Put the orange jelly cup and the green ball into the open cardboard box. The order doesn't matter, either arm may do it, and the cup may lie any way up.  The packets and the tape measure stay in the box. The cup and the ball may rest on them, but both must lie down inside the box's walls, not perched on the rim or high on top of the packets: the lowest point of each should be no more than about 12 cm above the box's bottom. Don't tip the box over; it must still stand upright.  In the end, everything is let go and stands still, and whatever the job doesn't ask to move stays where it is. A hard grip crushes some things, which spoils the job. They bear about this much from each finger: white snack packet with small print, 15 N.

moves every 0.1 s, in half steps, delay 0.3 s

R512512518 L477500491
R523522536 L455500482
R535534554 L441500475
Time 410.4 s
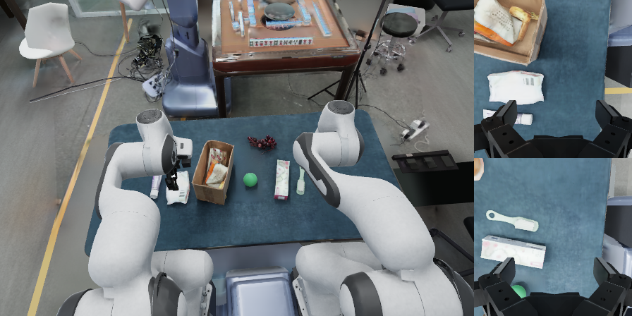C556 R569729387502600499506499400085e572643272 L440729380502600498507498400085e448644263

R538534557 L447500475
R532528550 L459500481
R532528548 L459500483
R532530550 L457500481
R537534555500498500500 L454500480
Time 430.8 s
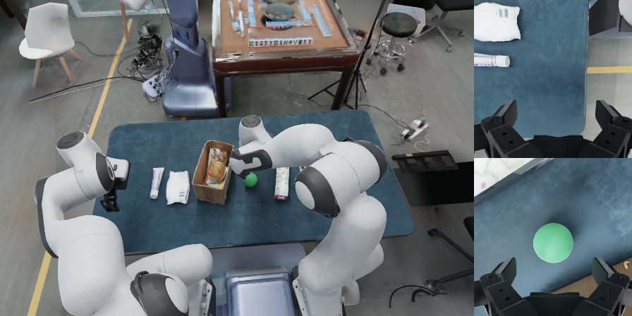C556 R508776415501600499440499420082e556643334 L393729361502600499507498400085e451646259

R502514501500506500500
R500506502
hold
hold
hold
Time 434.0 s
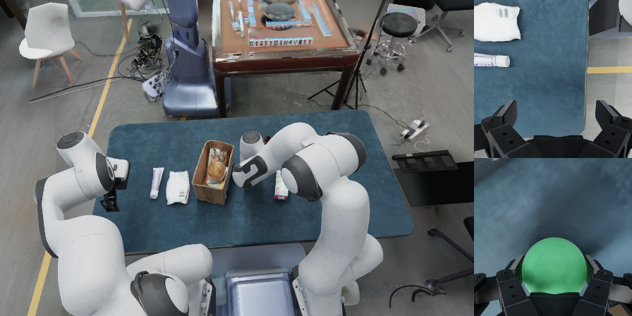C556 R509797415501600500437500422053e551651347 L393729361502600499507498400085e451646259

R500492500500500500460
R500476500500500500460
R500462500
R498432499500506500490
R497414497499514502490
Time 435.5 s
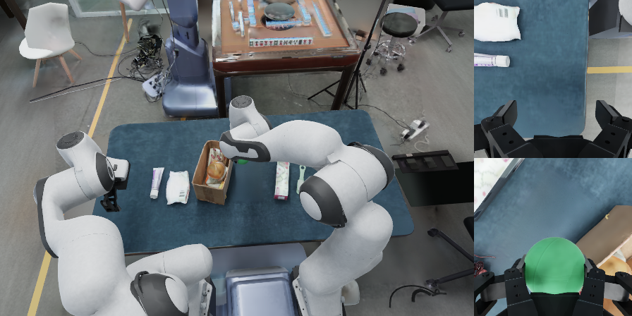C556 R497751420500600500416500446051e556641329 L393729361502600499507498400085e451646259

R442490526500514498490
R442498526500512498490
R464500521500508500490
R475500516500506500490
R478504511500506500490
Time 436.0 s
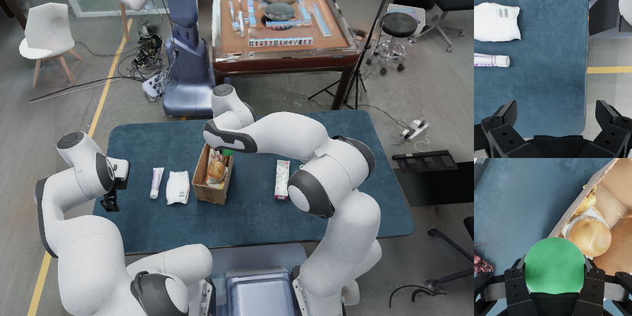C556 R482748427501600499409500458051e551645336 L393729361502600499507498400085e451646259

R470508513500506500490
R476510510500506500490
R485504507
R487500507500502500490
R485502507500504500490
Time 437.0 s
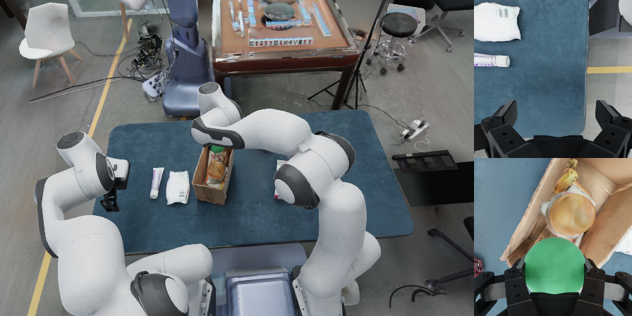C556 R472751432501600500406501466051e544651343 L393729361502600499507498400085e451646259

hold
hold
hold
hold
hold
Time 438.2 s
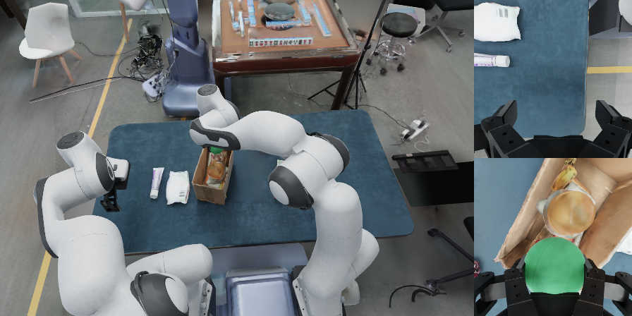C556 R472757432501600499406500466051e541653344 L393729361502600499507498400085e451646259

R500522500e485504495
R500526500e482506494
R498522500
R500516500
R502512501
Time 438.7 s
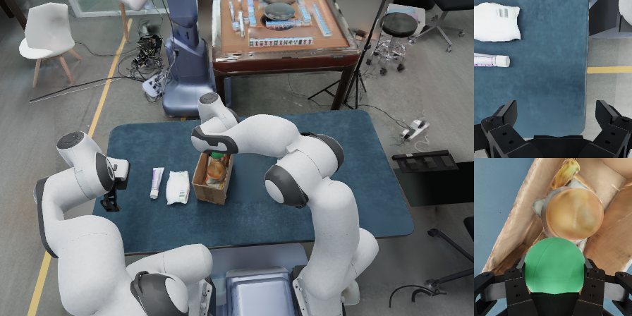C556 R471766432501600499406500467051e539655345 L393729361502600499507498400085e451646259

R500514502
R500516500
R500512500
R500506500e488500491
Re490500490
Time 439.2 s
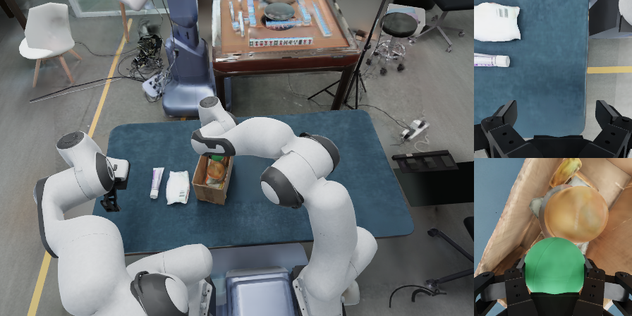C556 R472769432501600499406501467051e536656345 L393729361502600499507498400085e451646259

hold
hold
hold
hold
R500498500500500500521
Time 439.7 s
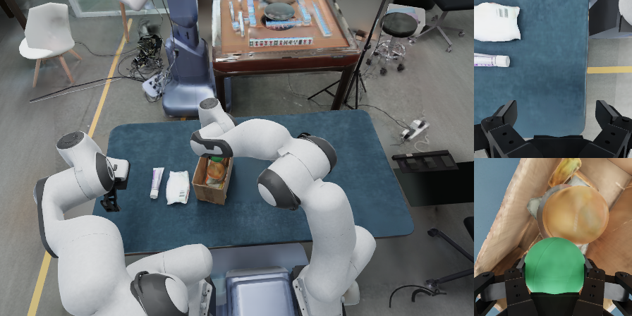C556 R472770432501600499406500467051e535657345 L393729361502600499507498400085e451646259

R500498500500500500521
R500498500500500500521
R500496500500500500515
R502492500500500500506
R501490498
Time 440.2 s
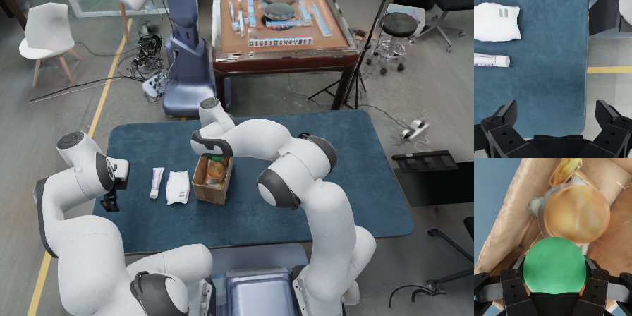C556 R472769433501600499406500467068e535656345 L393729361502600499507498400085e451646259

R501474498e496492484
R502460500e497488480
R501436494
R504426491
R513418487
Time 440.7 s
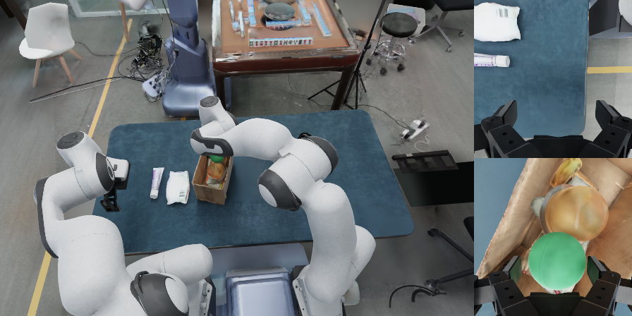C556 R472765433501600500406501467071e537655343 L393729361502600499507498400085e451646259

R517414484
R515412478
R515412478
R509450488
R503488497
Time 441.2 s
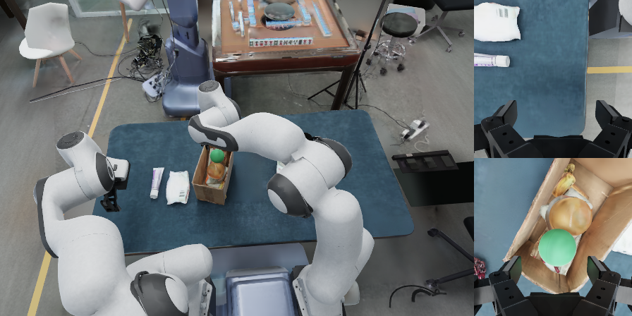C556 R474743429500600499406500467071e541649337 L393729361502600499507498400085e451646259

R499514502
R499508502
R500496500
hold
R500504500
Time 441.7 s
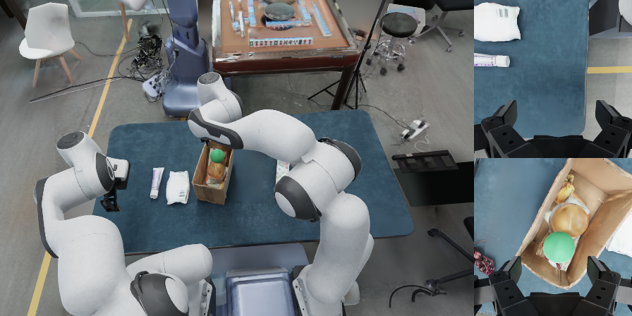C556 R475737428501600499406500467071e544646334 L393729361502600499507498400085e451646259

R498504500
hold
hold
hold
hold
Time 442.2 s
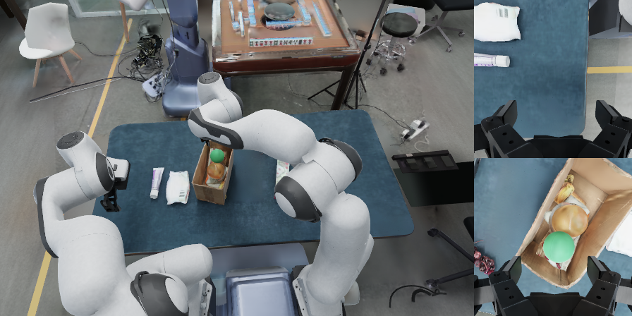C556 R475737428501600499406500467071e544646333 L393729361502600499507498400085e451646259

hold
hold
hold
hold
hold
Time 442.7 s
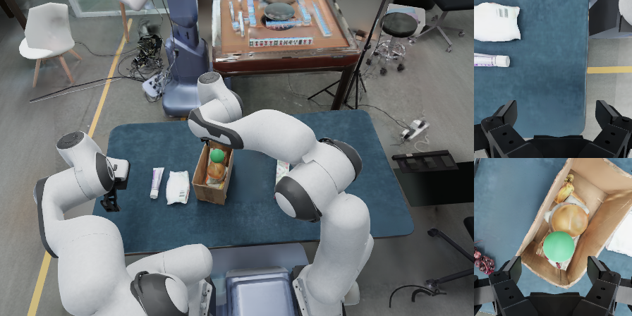C556 R475737428501600499406500467071e544646333 L393729361502600499507498400085e451646259

hold
hold
hold
hold
hold
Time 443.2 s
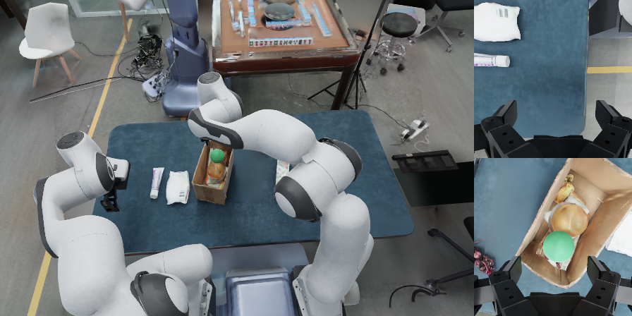C556 R475737428501600499406500467071e544646333 L393729361502600499507498400085e451646259

done
